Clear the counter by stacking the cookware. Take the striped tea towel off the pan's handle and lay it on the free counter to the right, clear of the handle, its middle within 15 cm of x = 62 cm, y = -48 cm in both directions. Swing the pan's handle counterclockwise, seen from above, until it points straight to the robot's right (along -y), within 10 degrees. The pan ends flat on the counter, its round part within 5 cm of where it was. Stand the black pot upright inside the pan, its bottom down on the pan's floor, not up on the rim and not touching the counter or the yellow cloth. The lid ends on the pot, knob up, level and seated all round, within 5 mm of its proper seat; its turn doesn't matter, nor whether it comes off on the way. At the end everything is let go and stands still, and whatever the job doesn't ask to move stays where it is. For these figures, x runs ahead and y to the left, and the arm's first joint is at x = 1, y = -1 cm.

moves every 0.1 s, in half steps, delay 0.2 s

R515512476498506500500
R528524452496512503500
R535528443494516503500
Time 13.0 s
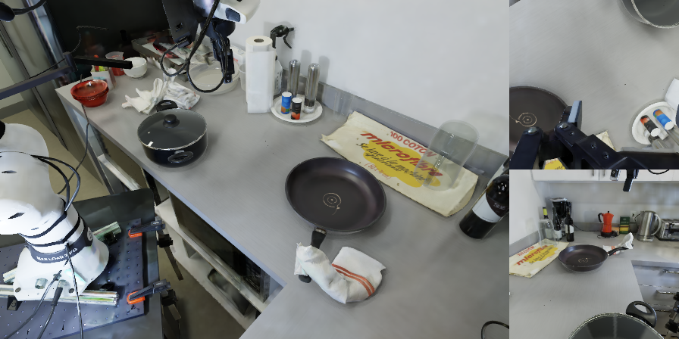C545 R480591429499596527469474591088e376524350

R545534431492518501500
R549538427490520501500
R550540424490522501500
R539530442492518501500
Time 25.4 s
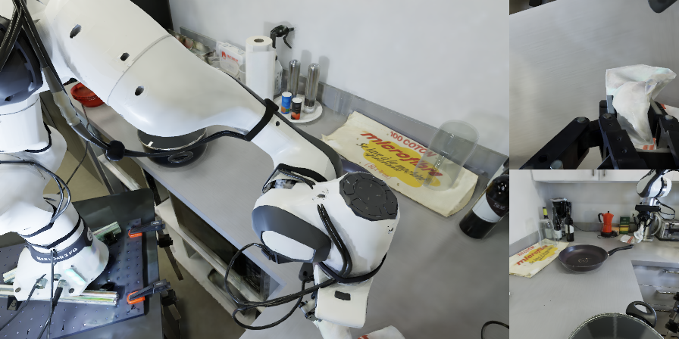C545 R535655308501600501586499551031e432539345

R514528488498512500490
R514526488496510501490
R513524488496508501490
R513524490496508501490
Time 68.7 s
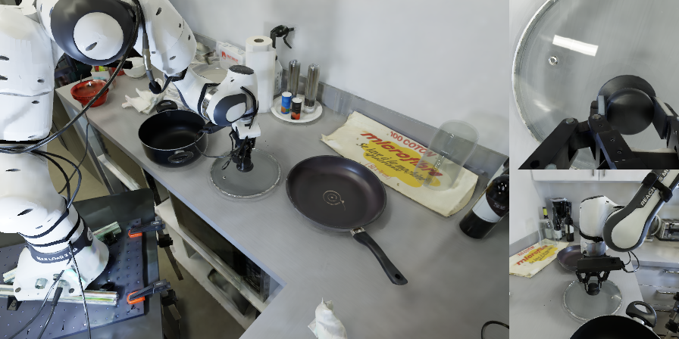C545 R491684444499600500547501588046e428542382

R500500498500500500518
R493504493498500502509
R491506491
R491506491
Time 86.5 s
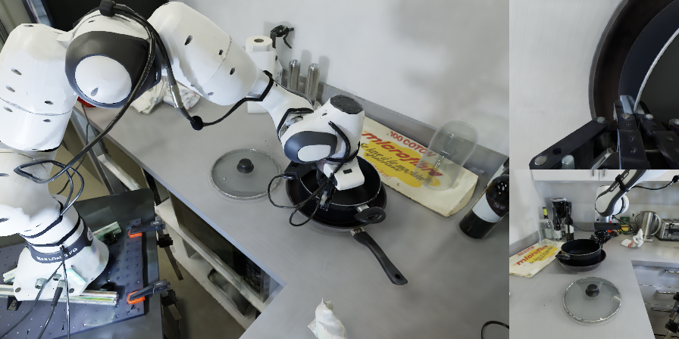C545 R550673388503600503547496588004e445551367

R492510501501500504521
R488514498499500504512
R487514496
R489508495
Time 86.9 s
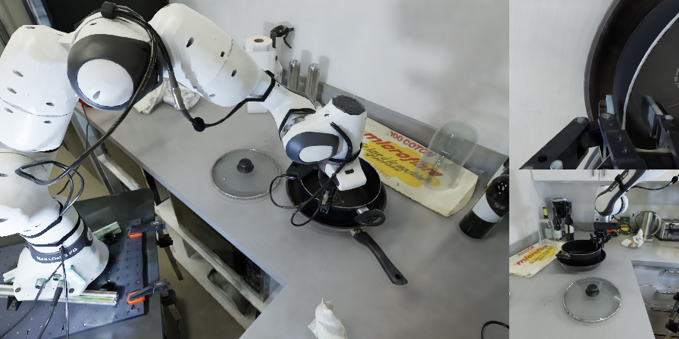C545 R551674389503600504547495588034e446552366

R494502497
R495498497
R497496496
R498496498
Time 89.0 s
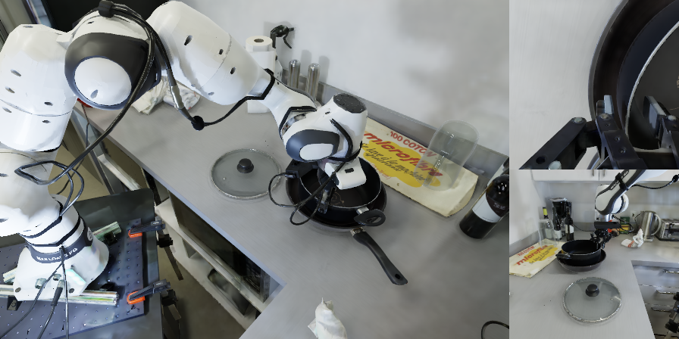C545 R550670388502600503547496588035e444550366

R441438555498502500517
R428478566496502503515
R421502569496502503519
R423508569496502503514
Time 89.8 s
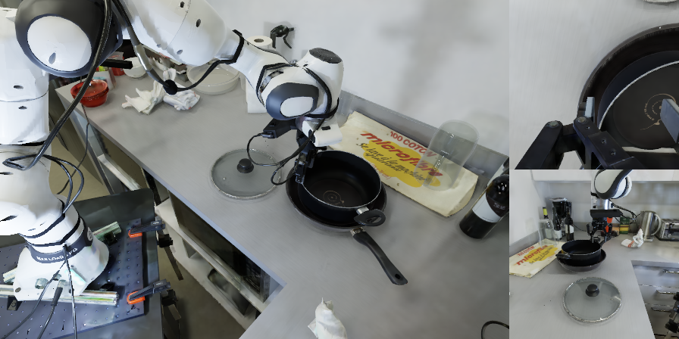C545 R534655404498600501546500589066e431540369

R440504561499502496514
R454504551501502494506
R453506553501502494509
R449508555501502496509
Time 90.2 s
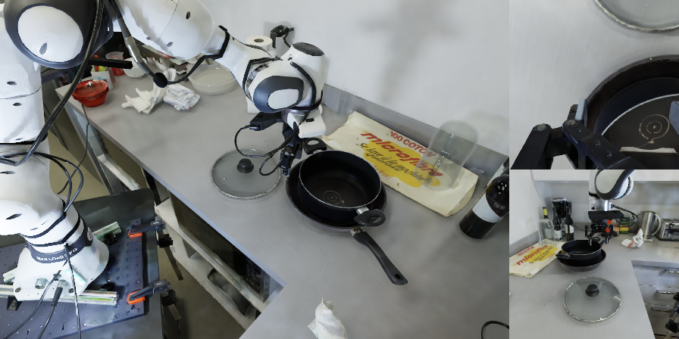C545 R525655411498600500546501589079e427537370

R442510562501502496508
R456508550
R455510553
R453512555501502496500
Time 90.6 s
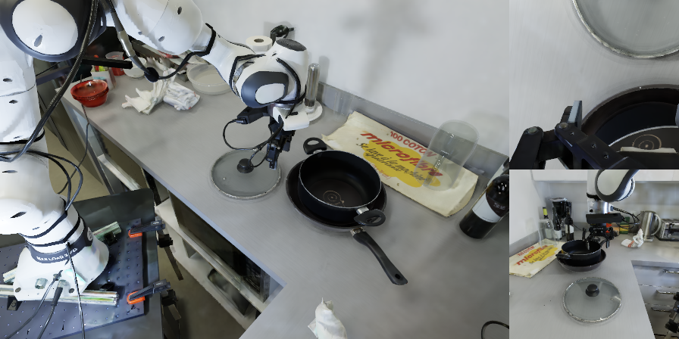C545 R517657418498600499546502589088e424536371

R444516564
R459512552503502495500
R455516555503502494500
R453518555503502494500
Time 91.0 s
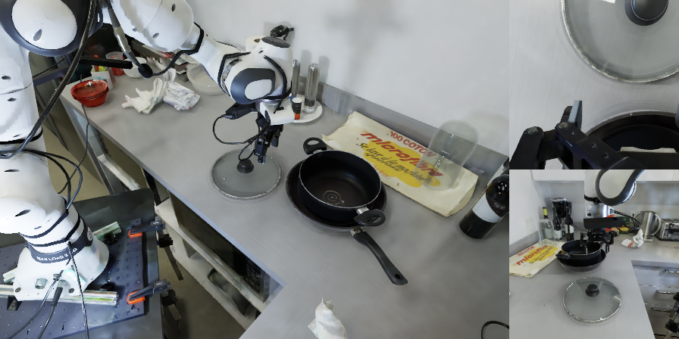C545 R509658426497600499546502589088e421535373

R448520560503502495500
R459516552
R464514547
R473512540503504495500
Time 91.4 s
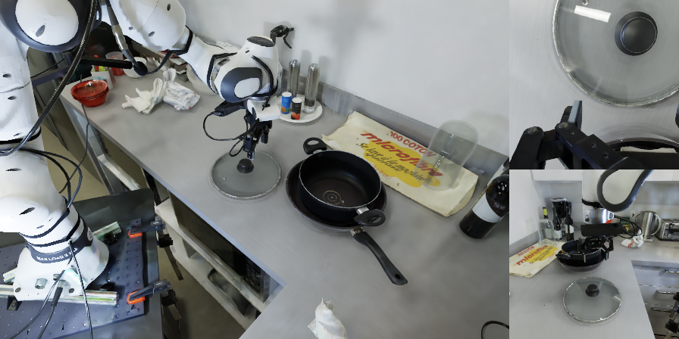C545 R501661433498600499546502589088e419534375

R475512536503504495500
R478512533503502495500
R482510531
R488508528
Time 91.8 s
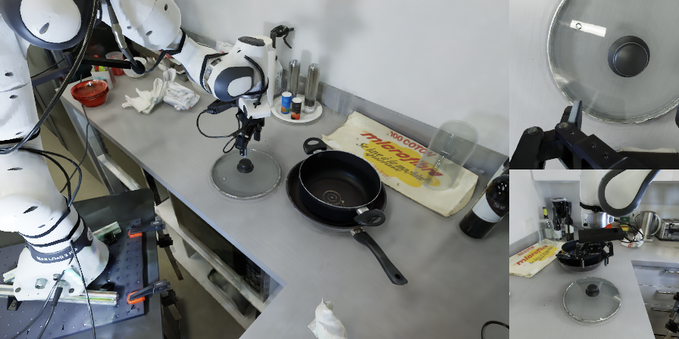C545 R496663438498600499546502589088e418534376

R489508526
R491508525
R491508525
R491508525
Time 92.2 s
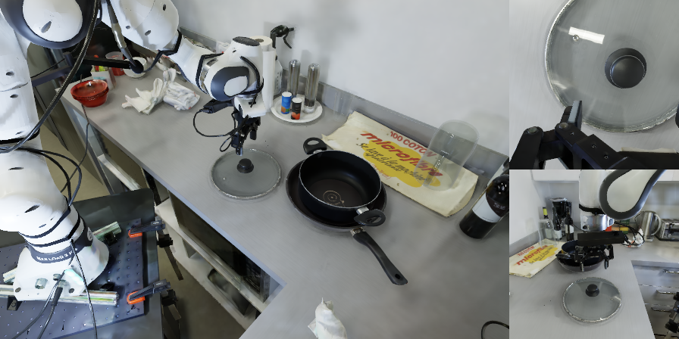C545 R493664441498600499546502589088e418534377

R495506523
R498506518
R502504516
R504504514
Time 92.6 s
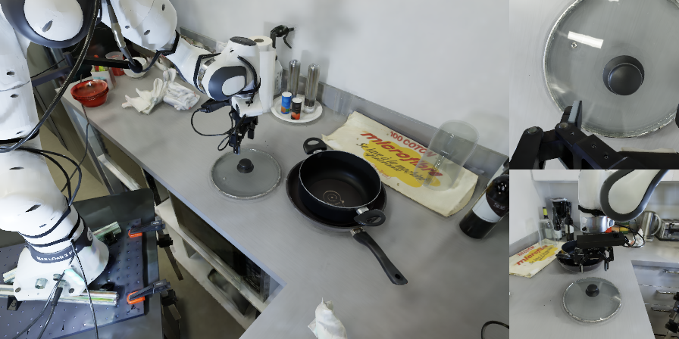C545 R491665442498600499546502589088e417534377

R506504513
R506504513
R504504512
R501504510
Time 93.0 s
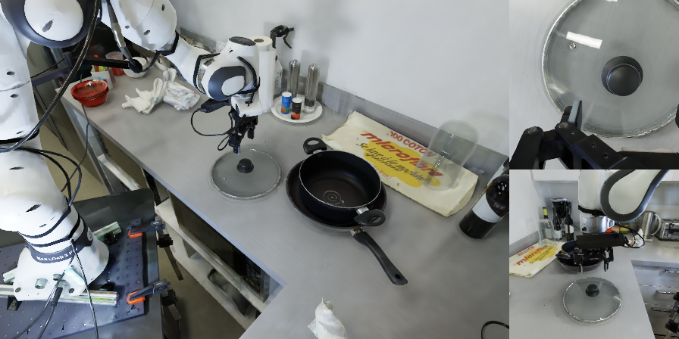C545 R491665443499600499546501589088e417534377

R501504506
R503504504
R502504502
R502504502
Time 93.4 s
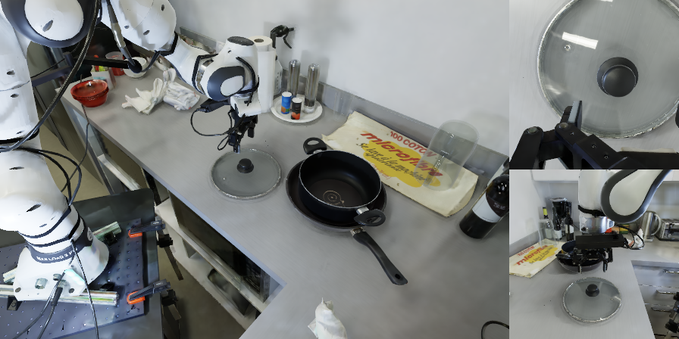C545 R491665444500600500547500588088e417534378

R502504500
hold
hold
hold
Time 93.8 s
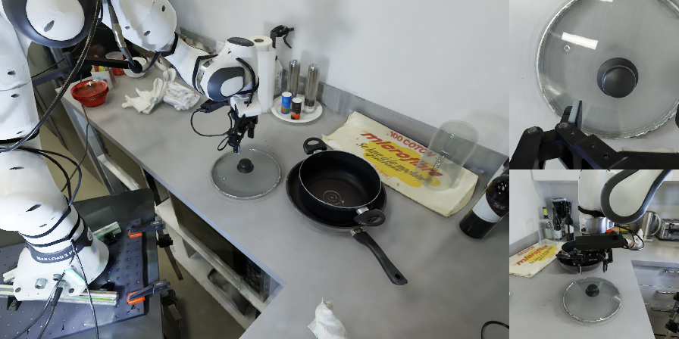C545 R491665444500600500547500588088e417534378

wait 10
R502528500
R500556500
R502556500
R500564498498500500495
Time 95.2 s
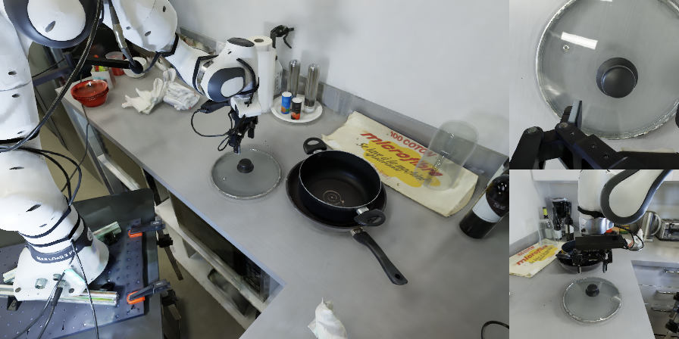C545 R491666444500600500547500588088e418535378

R500558498498502500495
R500552500
R500540502
R500534502500500498496
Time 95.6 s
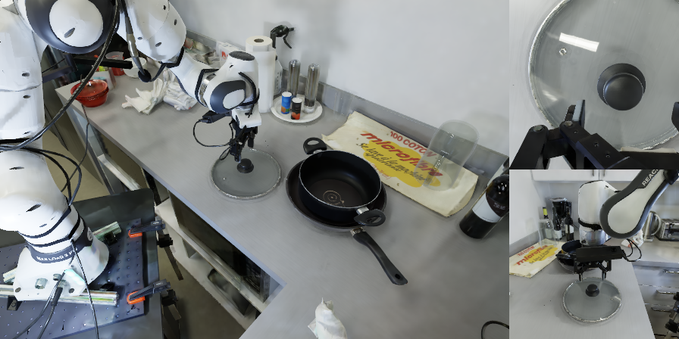C545 R491675444499600500547501588083e422538381

R503526504
R503522504
R501518504
R500516502
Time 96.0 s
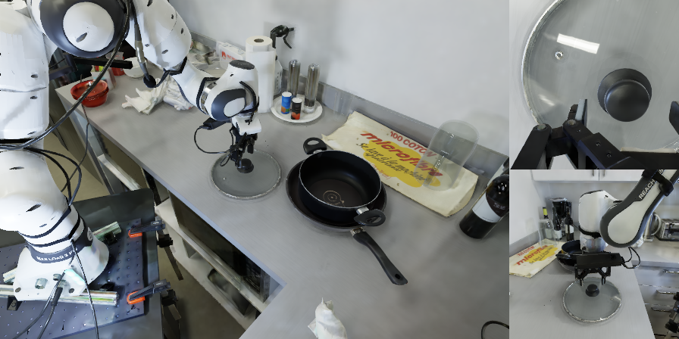C545 R491680444499600499547501588079e424540383

R500516502
R500516502
R501518504
R501512504
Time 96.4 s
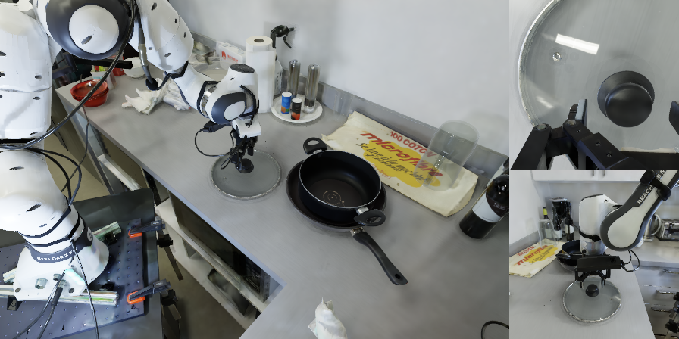C545 R491683444499600500547501588079e426542384

R501508504
R501504504
hold
hold
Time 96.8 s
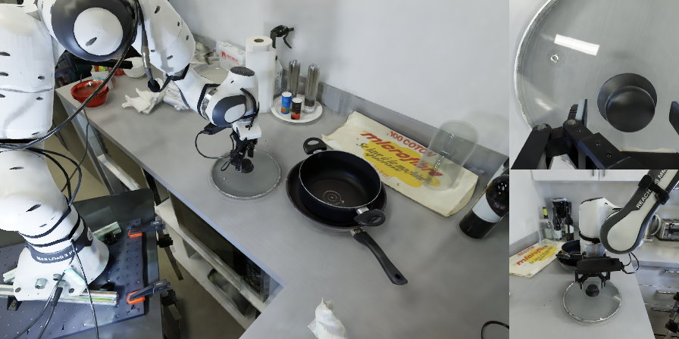C545 R491685444499600500547501588079e426543385

hold
R498500500500500500460
R500500500500500500460
R500500498500500500460
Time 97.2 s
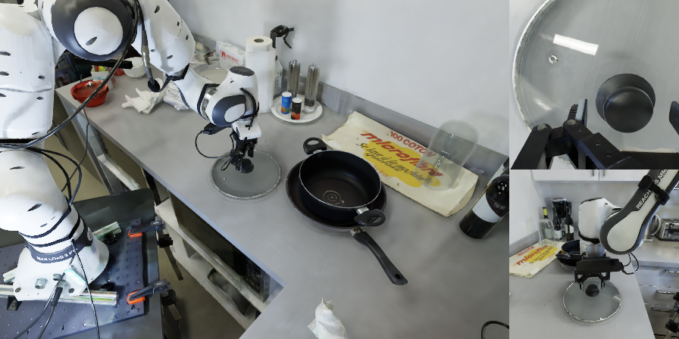C545 R491685444500600499547501588078e426543385

R500500498500500500460
R500500500500500500460
R498500500500500500460
R498500500500500500460
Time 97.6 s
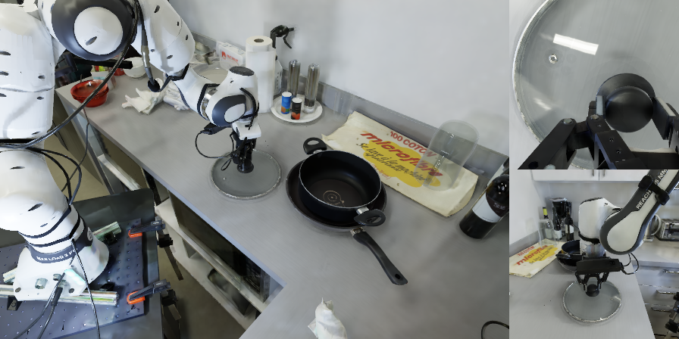C545 R491685444500600499547501588048e426543385

R498500500500500500460
R498500500500500500460
hold
hold
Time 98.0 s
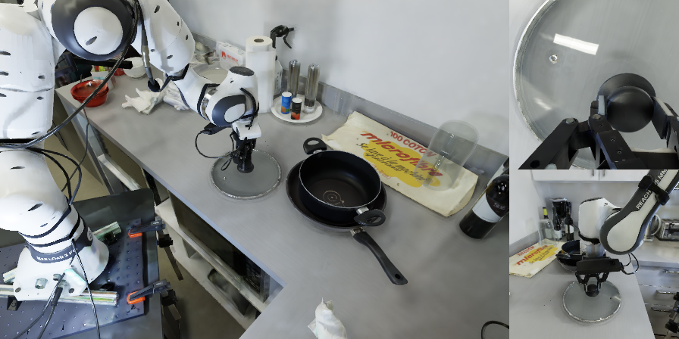C545 R491685444500600499547501588046e426542385

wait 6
R500464500
R500430500
R502394498
R503360495
R505342493
R505338491
R508344487
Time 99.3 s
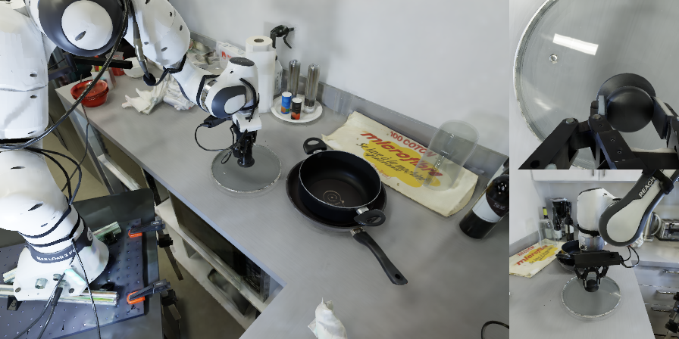C545 R492679445500600499547501588046e424540383

R512352484
R535380475
R558406468505498505490
R566432465505498505490
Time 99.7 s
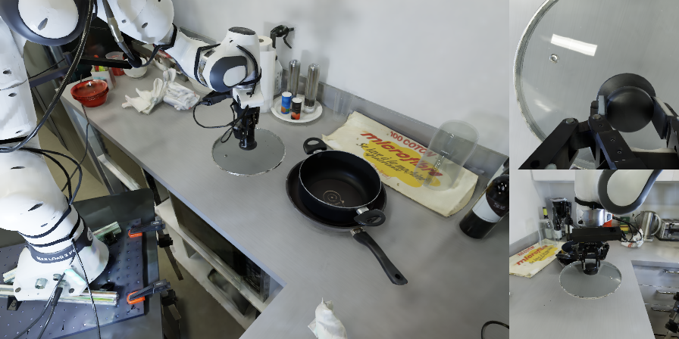C545 R494657444502600498548501588046e416533377

R577454461503496506490
R584470464503496506490
R589480470503496506490
R595486471503494508490
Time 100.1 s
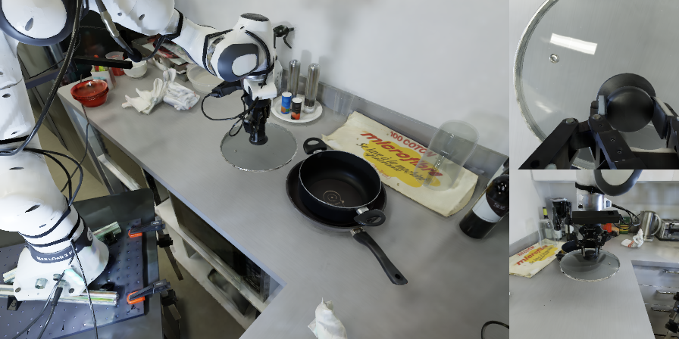C545 R504649438503600498549500587046e416533374

R597486471503494508490
R599486472505494507490
R599484472505494505490
R599482472505494505490
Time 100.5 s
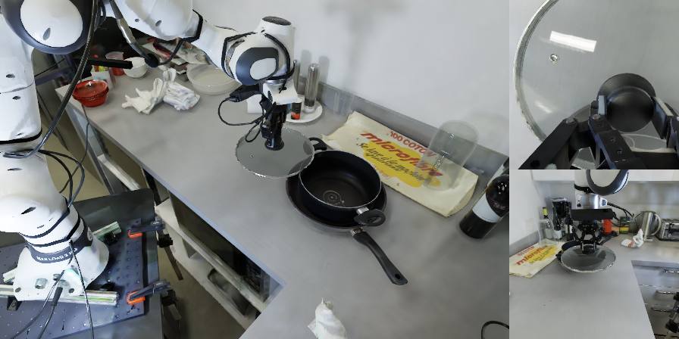C545 R516650432502600498549501587046e422536375

R599480472505494505490
R599480474505496505490
R601482474505496505490
R601482472505494505490
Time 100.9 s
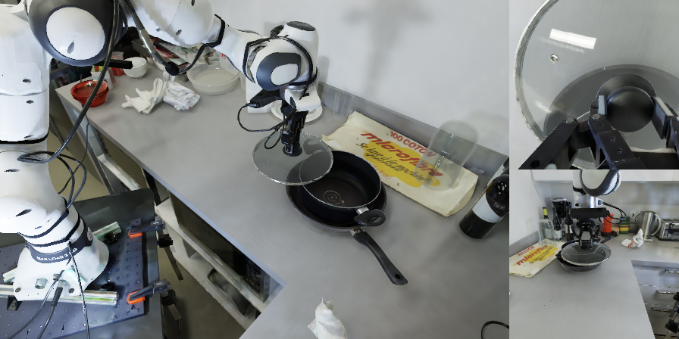C545 R530651427502600497549501587046e429541376

R601486472507494505490
R601488472507494505490
R597488473507494505490
R576486482507494505490
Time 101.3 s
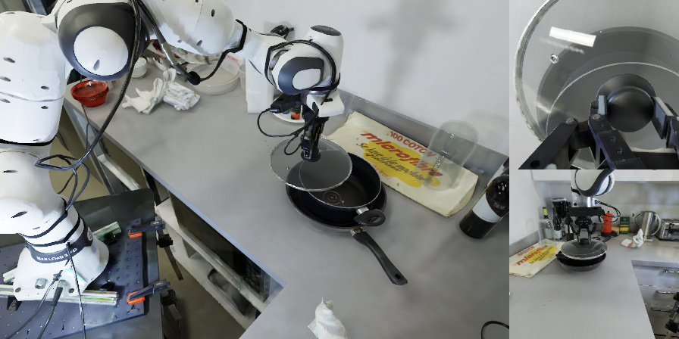C545 R543651421502600497549502587046e437547377

R567486487507494505490
R557484490507494505490
R552482493507494505490
R547482492507494505490
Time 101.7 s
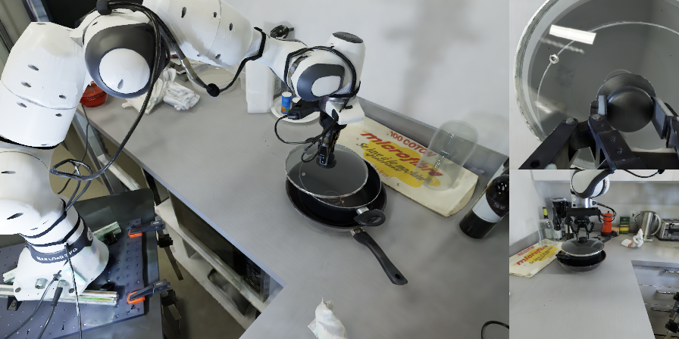C545 R554653417502600497549502587046e444555377

R541480490507494505490
R537480491507494505490
R533478491506494503490
R529478494506494503490
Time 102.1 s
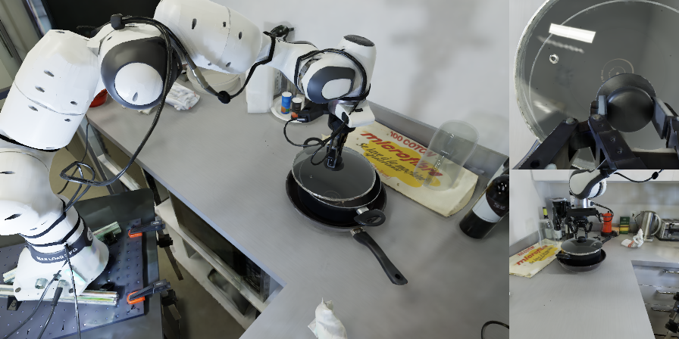C545 R559654416501600497549502587046e448560378

R527478492506494503490
R525478493507494505490
R521476493509494505490
R517474494508494503490
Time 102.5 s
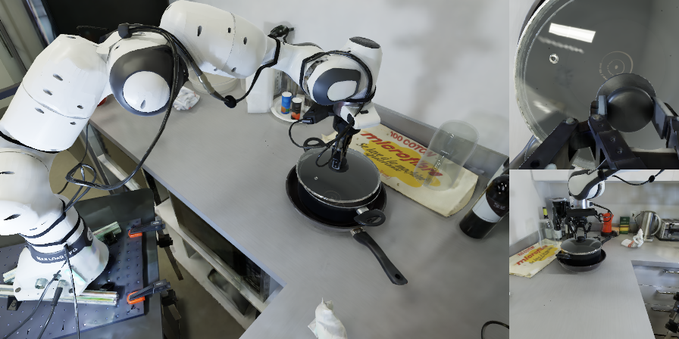C545 R562655415501600496549503587046e450563378

R512474496508494503490
R508472497506496503490
R508472497506496503490
R508472497506496503490
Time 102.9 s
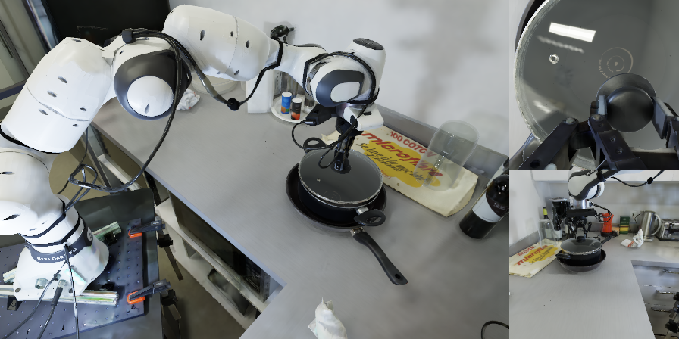C545 R564656415501600497549502587046e451565378

R506476497506496503490
R506484497505496503490
R502494498
hold
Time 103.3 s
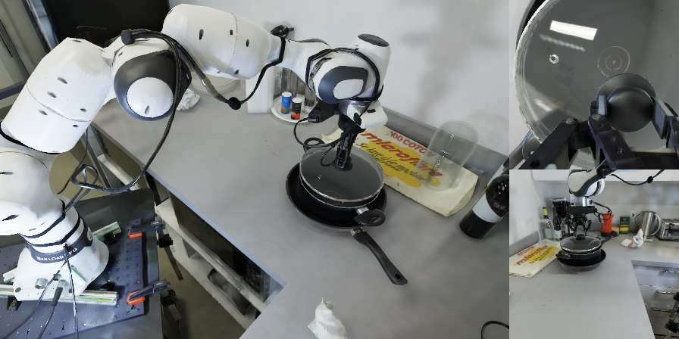C545 R564652414500600499548501588046e452565377

R499506504
R497506506
R499502504
hold
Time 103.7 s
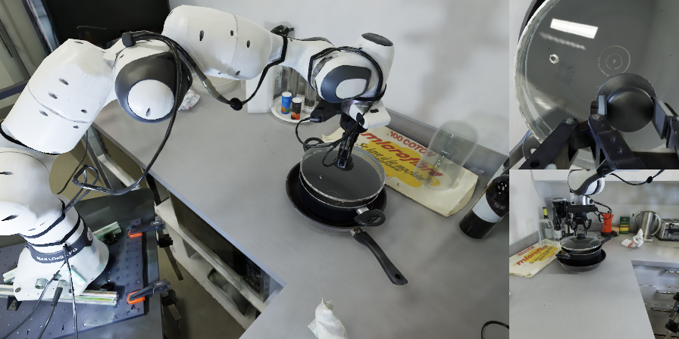C545 R565652414499600500547501588046e452565377

R500496498
R500496498
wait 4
R495508497
R491518495
R491518495
R493524495
R495526497
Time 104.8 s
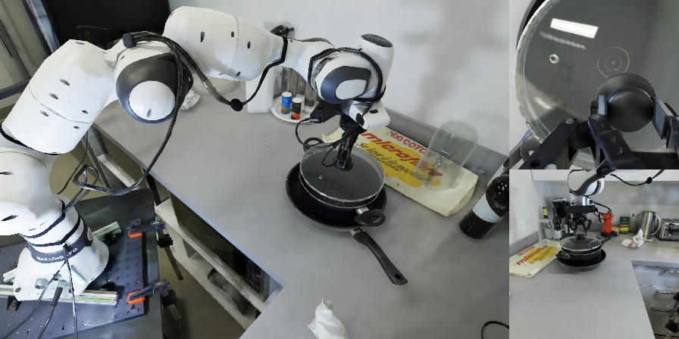C545 R565653414499600500547501588046e452566377

R498524498
R500524500
R502526500
R502524500
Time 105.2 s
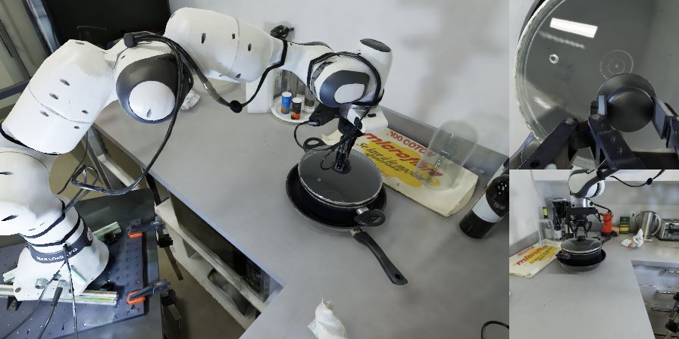C545 R563655414498600499547502588046e452566377

R504524501
R508522503
R508518503
R508514501
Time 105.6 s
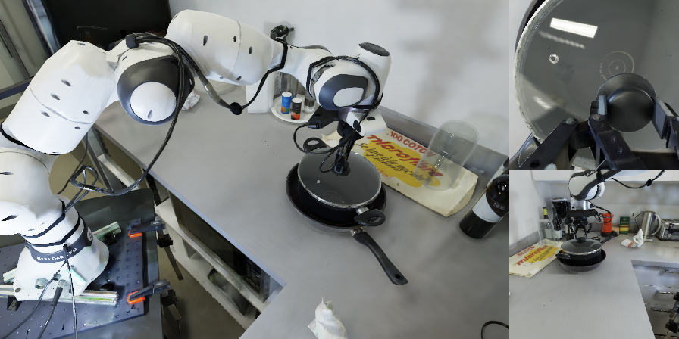C545 R563657414498600499547502588046e453566377

R508510501
R508508503
R508508503
R508508503
R506508501501500496529
R504508501501500496529
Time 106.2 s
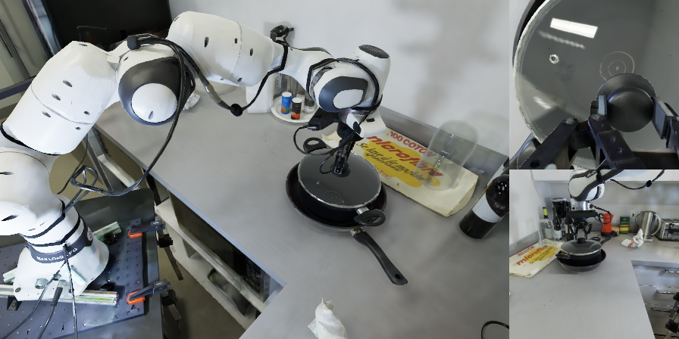C545 R564658414498600499547501588046e453567377

R502508500500500498529
R494508497500502500522
R492510497498502502513
R492510497498502502505
